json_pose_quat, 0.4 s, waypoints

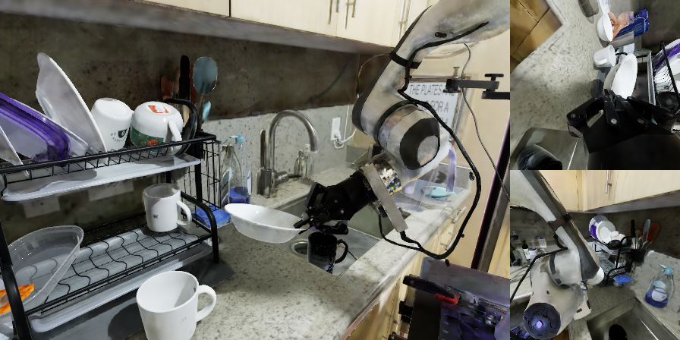R 428 35 163, 64 57 -52, 53 16 83, 8. Camera 221 576 470, 49 -82 -30, -86 -52 2
{"arm": {"position": [0.428, 0.035, 0.163], "rotation": [0.145, 0.449, 0.747, 0.469], "gripper": 0.008}}

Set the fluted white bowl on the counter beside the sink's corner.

{"arm": {"position": [0.439, -0.042, 0.056], "rotation": [0.176, 0.418, 0.814, 0.363], "gripper": 0.000}}
